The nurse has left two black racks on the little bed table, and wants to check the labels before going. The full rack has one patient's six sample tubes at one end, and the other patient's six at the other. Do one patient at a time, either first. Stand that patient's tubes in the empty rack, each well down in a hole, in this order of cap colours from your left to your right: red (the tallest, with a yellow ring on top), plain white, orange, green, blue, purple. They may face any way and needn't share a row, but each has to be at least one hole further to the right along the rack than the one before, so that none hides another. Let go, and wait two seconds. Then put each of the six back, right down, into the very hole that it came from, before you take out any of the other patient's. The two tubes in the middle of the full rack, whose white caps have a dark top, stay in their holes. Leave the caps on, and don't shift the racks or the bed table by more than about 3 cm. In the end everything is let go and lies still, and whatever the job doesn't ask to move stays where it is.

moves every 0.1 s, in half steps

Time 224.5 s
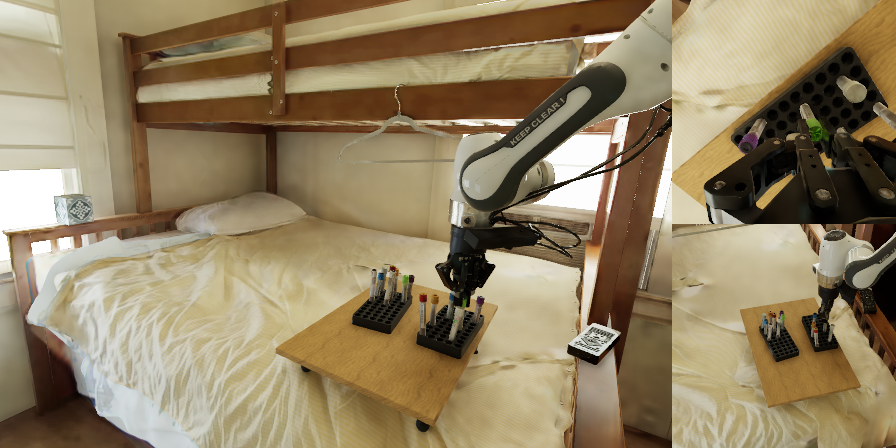C513 R571583431500600500404500472015e628457345

R502498501500500500519
R502498501500500500519
R500498500500500500511
R500484497
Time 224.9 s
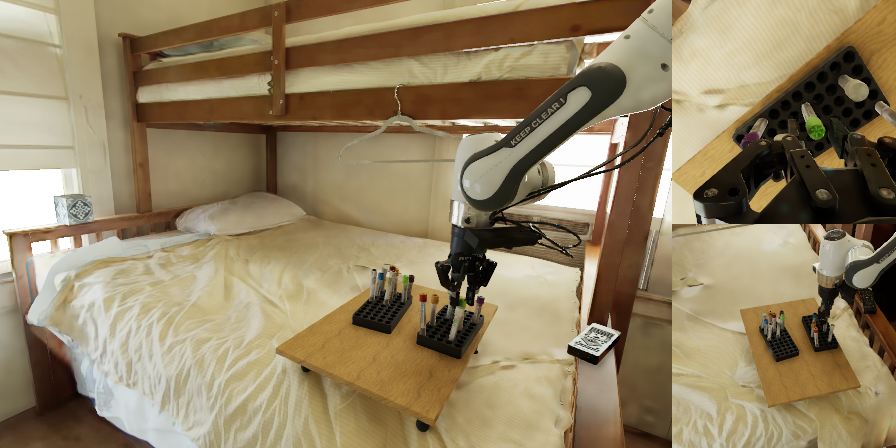C513 R572583431500600500404500473034e628457345

R501470496
R501450496
R501434493
R502436491
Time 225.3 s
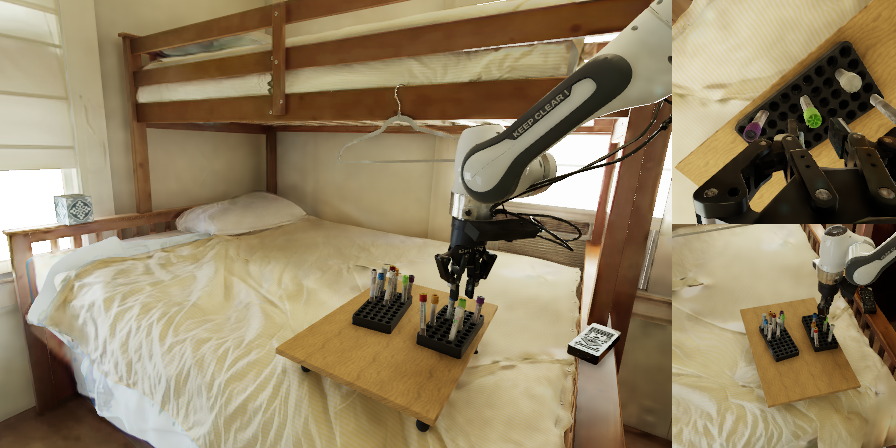C513 R571578432500600502404500473034e629456343

R502446488
R502466486
R500482484493500499500
R500490484493500499500
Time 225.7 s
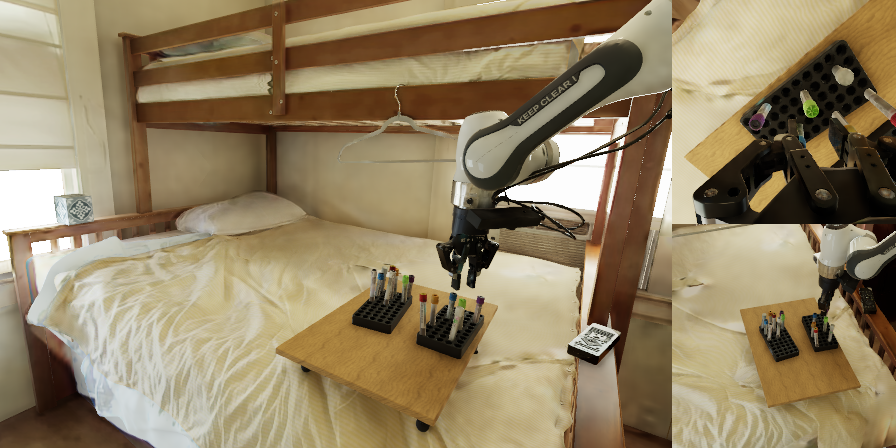C513 R572573432500600503404501473034e630455340

R499492486493500499500
R499492486494500500500
R498492487
R496492489
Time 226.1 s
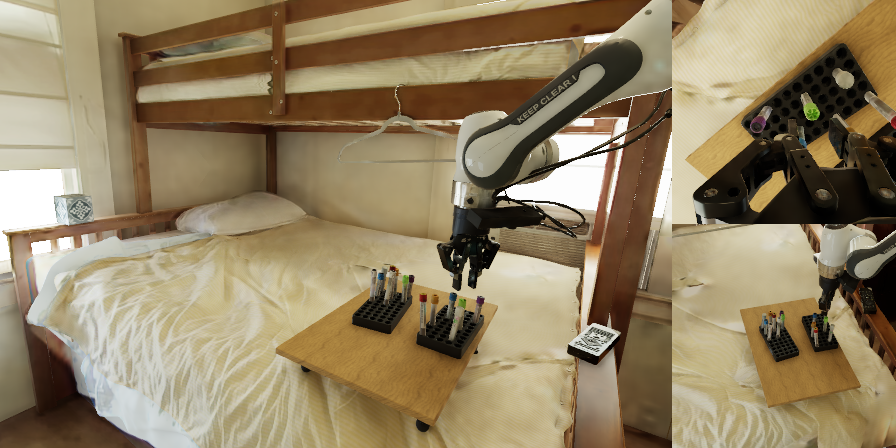C513 R572573432501600501404501473034e630455340

R496494492
R495496493
R497498495
hold
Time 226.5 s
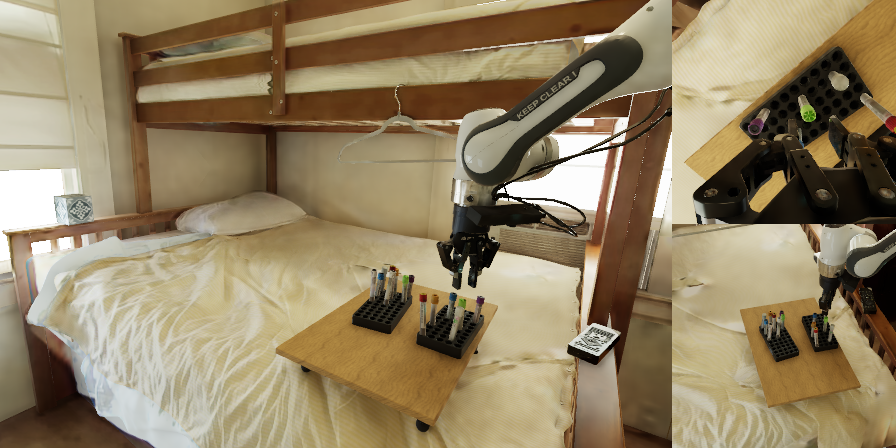C513 R572572431500600500404500473034e631455340

hold
hold
hold
hold
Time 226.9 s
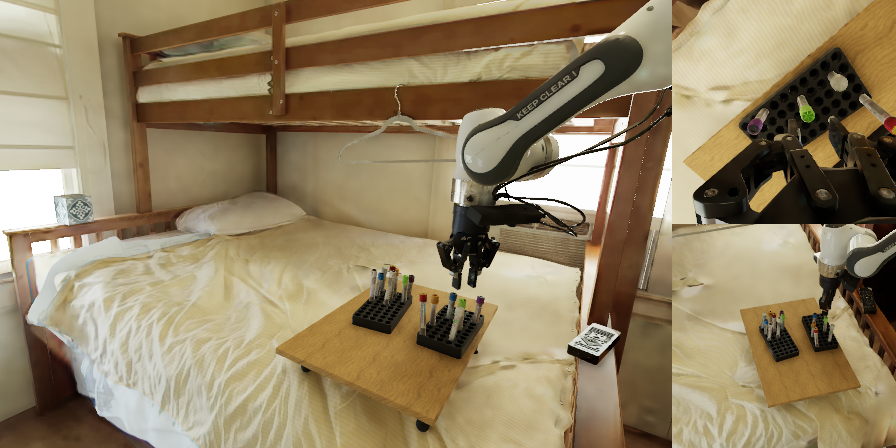C513 R571572431500600500404500473034e631455340

hold
hold
hold
hold
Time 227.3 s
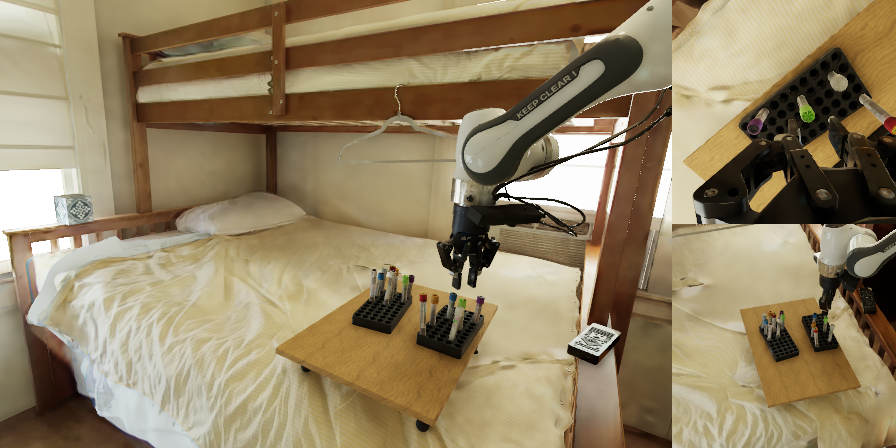C513 R571572431500600500404500473034e631455340

hold
hold
hold
hold
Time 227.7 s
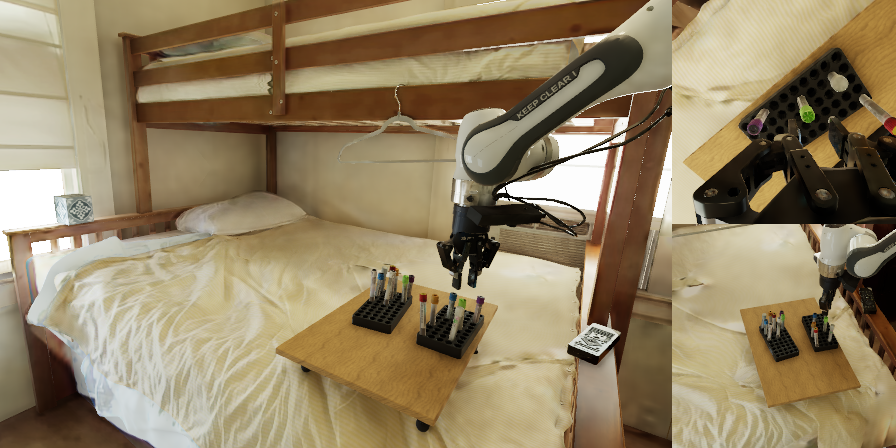C513 R572572431500600500404500473034e631455340

hold
hold
hold
hold
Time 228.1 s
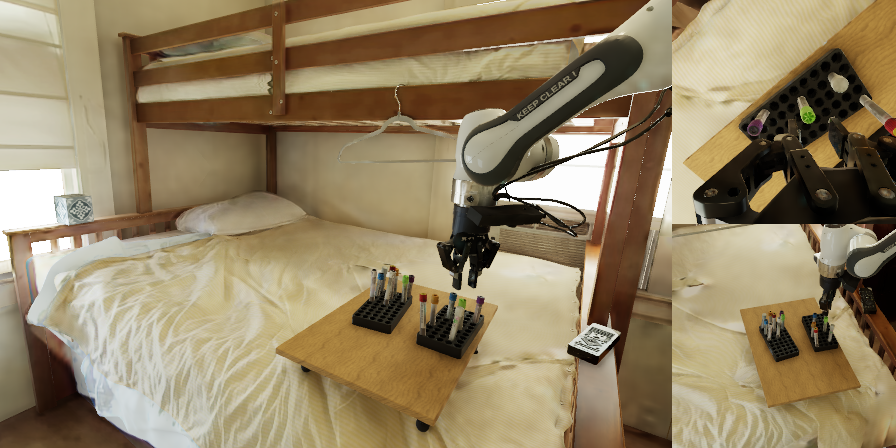C513 R572572430500600500404500473034e631455340

hold
hold
hold
hold
